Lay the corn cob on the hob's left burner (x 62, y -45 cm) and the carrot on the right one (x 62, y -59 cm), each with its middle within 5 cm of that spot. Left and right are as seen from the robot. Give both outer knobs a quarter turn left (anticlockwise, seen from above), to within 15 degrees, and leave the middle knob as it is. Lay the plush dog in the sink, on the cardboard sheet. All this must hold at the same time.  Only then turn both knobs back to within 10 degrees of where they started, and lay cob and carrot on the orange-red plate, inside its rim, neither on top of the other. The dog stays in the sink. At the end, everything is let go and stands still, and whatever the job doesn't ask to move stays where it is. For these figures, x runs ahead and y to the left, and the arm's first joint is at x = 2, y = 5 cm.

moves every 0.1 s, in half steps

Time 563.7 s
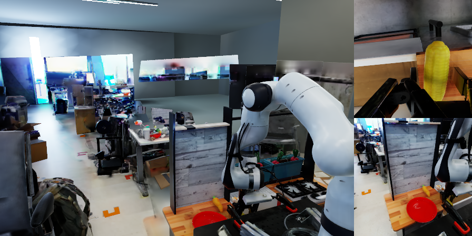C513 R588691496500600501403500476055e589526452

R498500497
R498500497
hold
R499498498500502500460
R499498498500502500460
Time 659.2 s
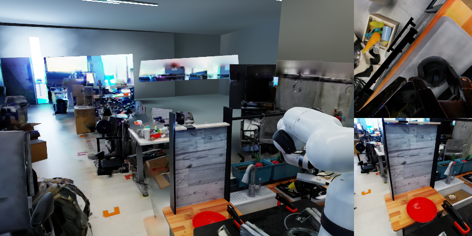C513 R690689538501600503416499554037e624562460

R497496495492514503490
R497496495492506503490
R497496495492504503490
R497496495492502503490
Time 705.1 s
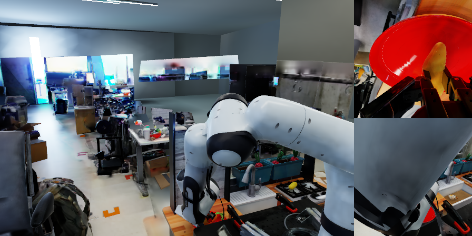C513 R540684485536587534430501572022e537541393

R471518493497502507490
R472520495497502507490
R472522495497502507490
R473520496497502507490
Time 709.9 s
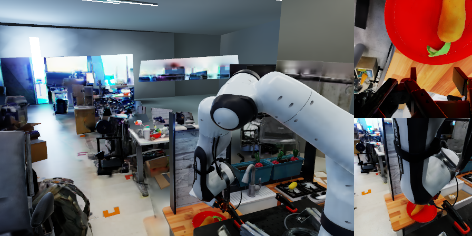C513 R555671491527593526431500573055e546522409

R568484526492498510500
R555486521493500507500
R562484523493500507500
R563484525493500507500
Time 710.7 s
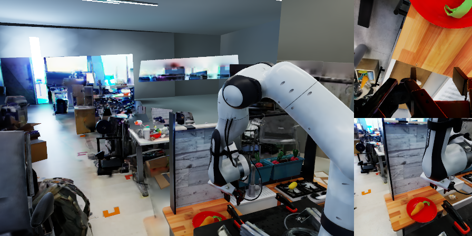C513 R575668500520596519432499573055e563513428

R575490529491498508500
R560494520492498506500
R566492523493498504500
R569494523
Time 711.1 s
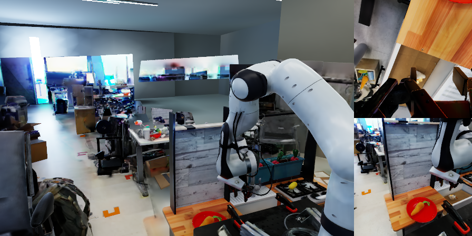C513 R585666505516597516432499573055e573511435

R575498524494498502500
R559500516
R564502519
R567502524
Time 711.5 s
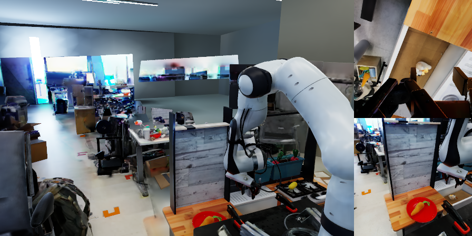C513 R596665508515598515432499573055e581509439

R578504529
R560506524
R567506527
R568508529
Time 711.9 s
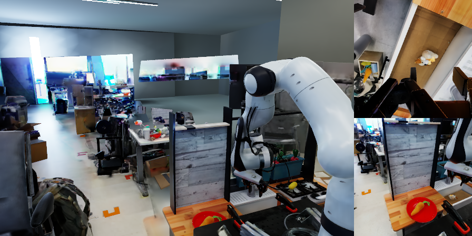C513 R606664511515598515432499573055e588509443

R577508532
R561510526
R567512527
R569514530
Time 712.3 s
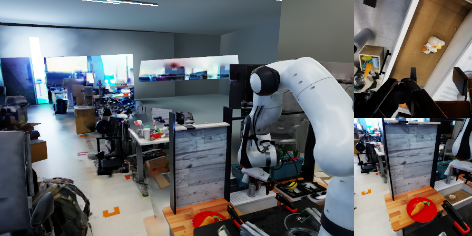C513 R617663516515598516432499573055e594509445

R579516534
R562518528
R566522530
R569526533
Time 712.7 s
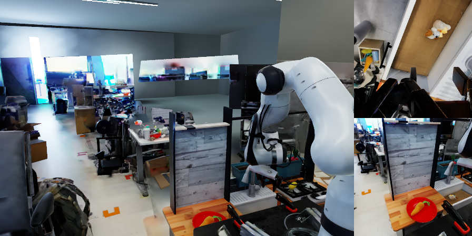C513 R627662520515597517432497573055e601509447

R576528538494500499500
R561532529493500497500
R566534533492500498500
R566534537492500498500
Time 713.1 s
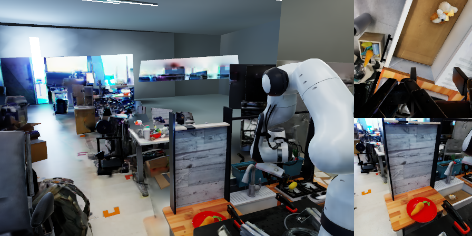C513 R638661525515597518432497573055e608511449

R574534544492498498500
R560534534492498498500
R562536538492498498500
R564536544493498497500
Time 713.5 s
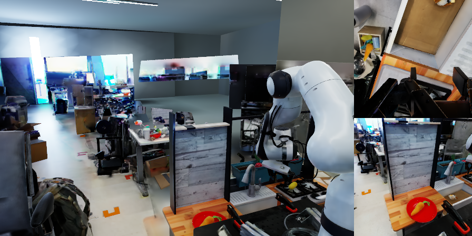C513 R648661531515597519432496573055e613513451

R571536551492498496500
R556536539492500496500
R558538543492500496500
R561538548492498496500
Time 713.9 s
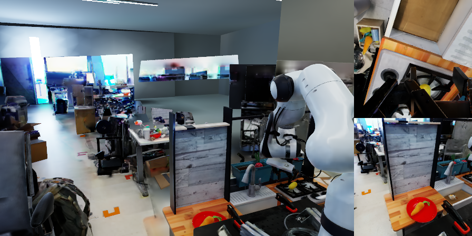C513 R656660538516597519433496574055e618517453

R570538557492498496500
R556538544492498496500
R560540549492498496500
R560540553492498496500
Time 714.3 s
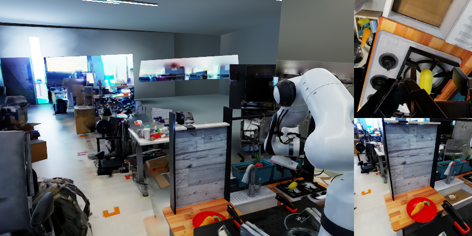C513 R665660545516597520433496574055e622522455

R562540559492498496500
R553540549492498496500
R546542543492498496500
R539542536492498496500
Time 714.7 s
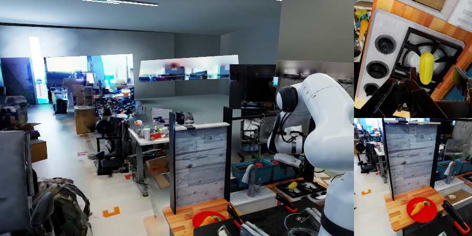C513 R673660553517596521433496574055e626528457

R532542534492498496500
R529542529491498494500
R523540523491498494500
R520540518491498494500
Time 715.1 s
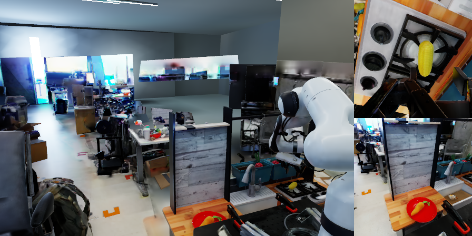C513 R677660557517596522433496574055e629532458

R517540515489498495500
R517538510489498495500
R518538509489498495500
R518538509491498494500
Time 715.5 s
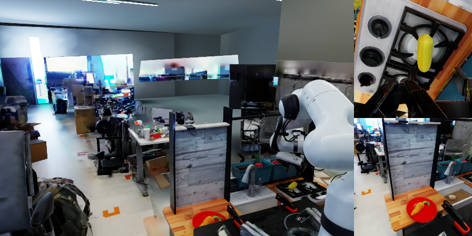C513 R680660560517596522433496574055e630535458

R512538504491498494500
R507538500489498495500
R502538496489498495500
R500538493489498495500
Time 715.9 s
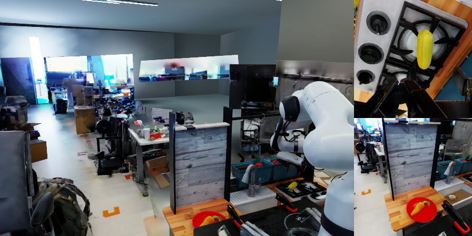C513 R681660561518596522433495574055e631537458

R502538492489498495500
R500538490489498495500
R501532494492498496500
R500522500
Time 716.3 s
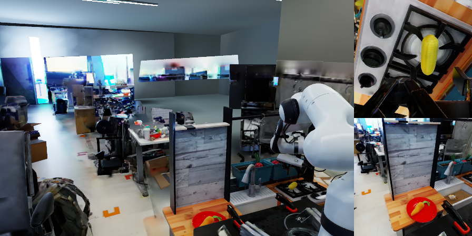C513 R681665560518597518431499573055e631539459

R498510504
R498500504
R498494501
R500492500
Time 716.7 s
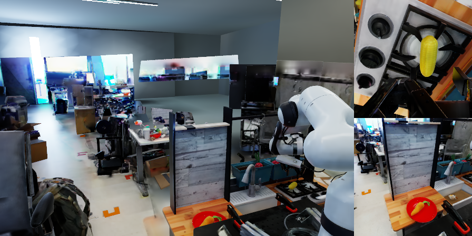C513 R681666561520596518432500573055e630542459

R501494497
R501496494
R498498494
R498498494
R498498494
R498498494
R498498494
R506526501499502503500
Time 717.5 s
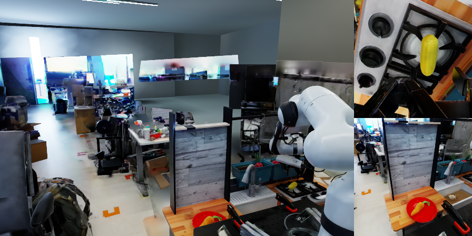C513 R681666561520596518432500573055e630542459

R511548509501504502500
R512550514
R515560522
R514562527
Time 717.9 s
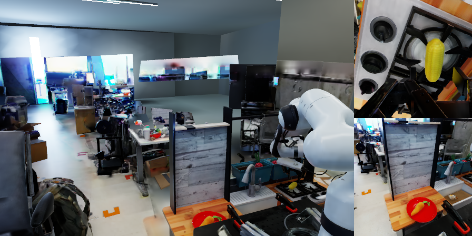C513 R683671560520597516433501574055e631546460

R510554529
R510550529
R507544529
R506538527
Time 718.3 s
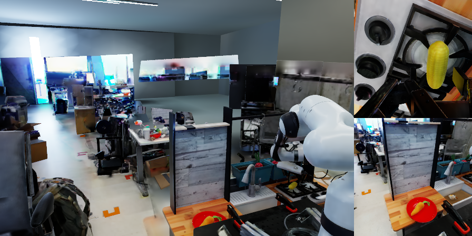C513 R684676561520597516433501574055e633553459

R504530524
R503528522
R503528522
R502530521
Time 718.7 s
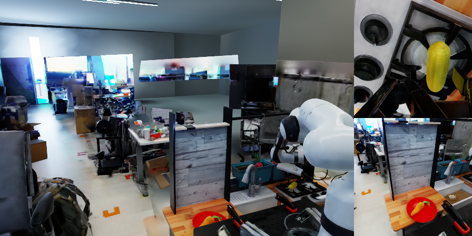C513 R685679562520597516433501574055e633557459

R503532519
R503530519
R502524518
R501518516
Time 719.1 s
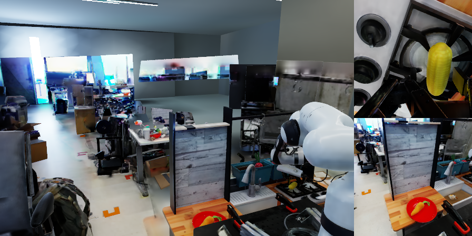C513 R685681562520597516433501574055e634561459

R500514514
R498510516
R499510513
R499508513
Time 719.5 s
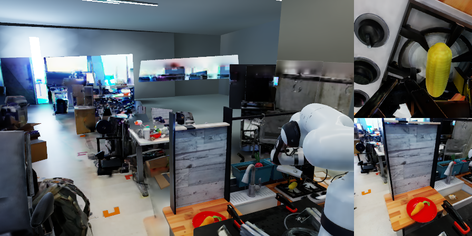C513 R685682563520597517433501574055e635562458

R501506512
R500502510
R499498506
R498496504
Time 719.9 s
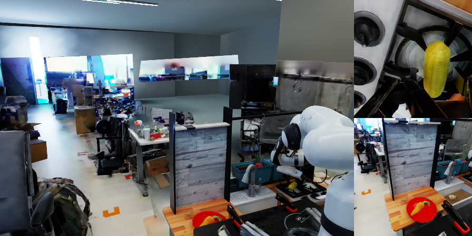C513 R685683564519596518433499574055e635565458

hold
hold
hold
R499500496
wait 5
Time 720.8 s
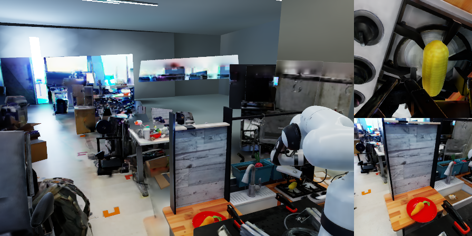C513 R685683565519596518433499574055e635565458

R499500496497502499460
R501500497497502499460
R499498498500502500460
R501496502500500500460
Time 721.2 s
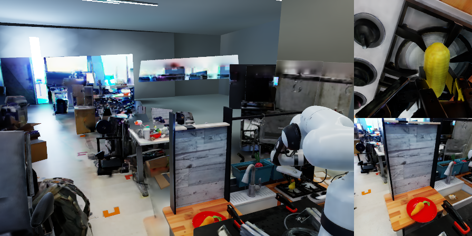C513 R685683564519597517434500575030e635565458

R501496502500500500468
R501496502500500500473
R501496502500500500473
R501496502500500500473
R501496502
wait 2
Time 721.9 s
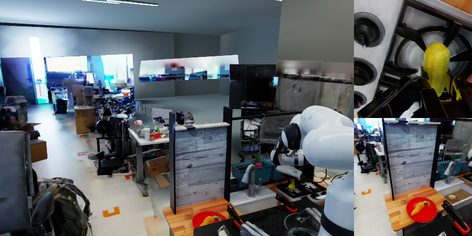C513 R685683564519597518434500575027e635565458

hold
hold
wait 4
R481460486
R465420470
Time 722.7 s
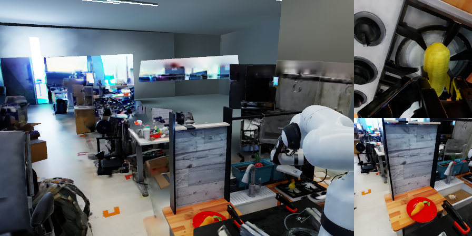C513 R685682564519597517434500575027e634562458

R447408451
R433410434
R425424418
R441452424
